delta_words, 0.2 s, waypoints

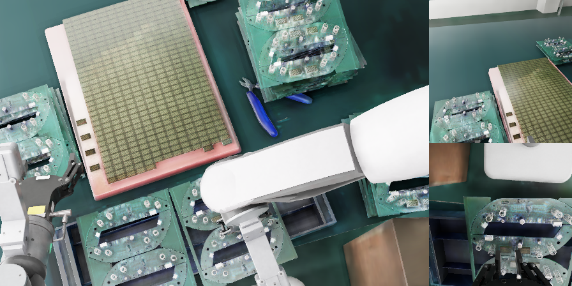R 53 920 154, 9 100 2, -94 9 -33, 20. L -265 821 231, -9 58 81, 99 0 12, 70. Camera 992, 0 95 31, 100 0 0

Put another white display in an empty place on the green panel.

R left 4 up 21 away 6 tipleft 1 open 1
